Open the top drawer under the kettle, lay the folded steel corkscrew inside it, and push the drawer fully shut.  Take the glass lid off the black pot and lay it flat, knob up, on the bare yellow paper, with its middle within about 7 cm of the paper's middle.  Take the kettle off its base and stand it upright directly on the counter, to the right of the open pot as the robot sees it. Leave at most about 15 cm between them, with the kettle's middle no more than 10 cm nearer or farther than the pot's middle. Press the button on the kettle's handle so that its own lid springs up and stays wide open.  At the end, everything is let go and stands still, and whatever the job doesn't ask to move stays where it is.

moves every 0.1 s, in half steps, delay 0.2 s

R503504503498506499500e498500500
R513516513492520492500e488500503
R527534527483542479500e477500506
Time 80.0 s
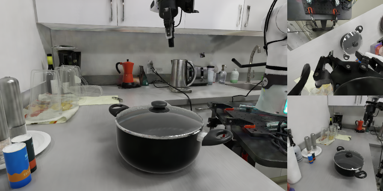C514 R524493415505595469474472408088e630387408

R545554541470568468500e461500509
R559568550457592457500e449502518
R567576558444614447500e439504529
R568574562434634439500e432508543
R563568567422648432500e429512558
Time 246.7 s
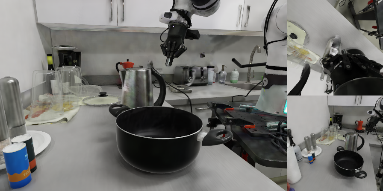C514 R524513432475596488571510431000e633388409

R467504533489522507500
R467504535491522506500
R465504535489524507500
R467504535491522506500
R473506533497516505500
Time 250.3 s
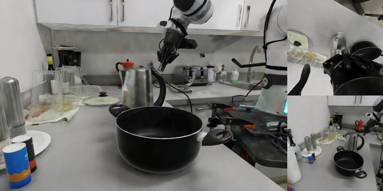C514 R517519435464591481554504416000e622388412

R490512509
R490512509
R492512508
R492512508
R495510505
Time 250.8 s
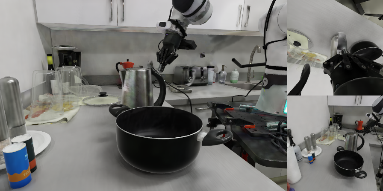C514 R516520435464591481554504416000e620388412

R497508503
R500508500
R503508497
R503506497
R503506495
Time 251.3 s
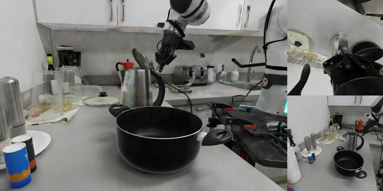C514 R514520436464592482554505416000e618388412

R503502495
R500500500
hold
hold
hold
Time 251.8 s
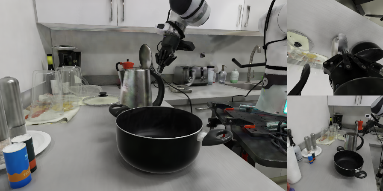C514 R515521436465592483554504416000e617388412

R512480505
R523462511
R535434516500500500520
R543408519498502500520
R549378515497502503540
R554362512497502503540
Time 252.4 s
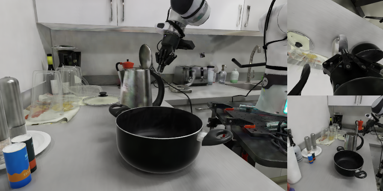C514 R516519438467593484555505416008e620388412

R557360507499502504540
R557366507500502502540
R548402505500504502540
R538438503502504500539
R531468503504504499530
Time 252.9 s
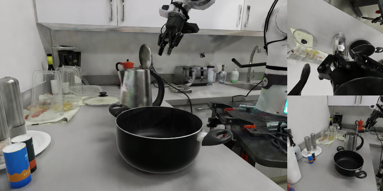C514 R520500441465592481555504417053e638388410

R527484502503502497521
R527490502503502495512
R528490504503502495500
R523488503
R516488500
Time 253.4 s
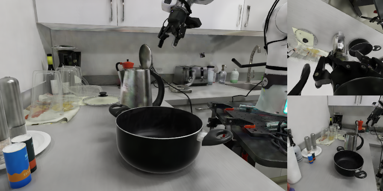C514 R522495441465592481555504416088e644389408

R512492497
R507496496
hold
hold
R497502503
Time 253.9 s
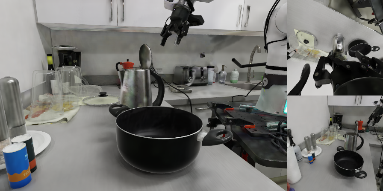C514 R525493441465592482554504416088e647390407

R497502503
R497502503
R497502503
R497502503
R497502503
R497502503
R497502503
R497502503
R497500503
R495500503
R495498503
R495498503
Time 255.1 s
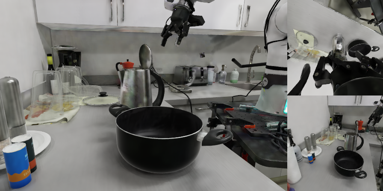C514 R525494441466592482554504416088e647390407

R497498503
hold
hold
hold
hold
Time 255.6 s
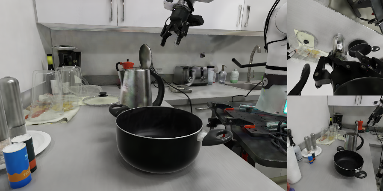C514 R525494441466592482554504416088e647390407

done
